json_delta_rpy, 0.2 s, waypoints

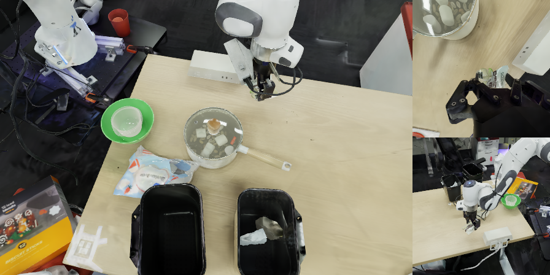R 643 92 70, 0 0 -100, -66 76 0, 77. Camera 728 -449 765, -20 41 -89, 90 43 0

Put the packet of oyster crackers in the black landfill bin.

{"arm": {"position": {"x": 1.5, "y": 0.6, "z": 1.8}, "rotation": {"roll": 0.1, "pitch": 0.0, "yaw": 0.0}}}
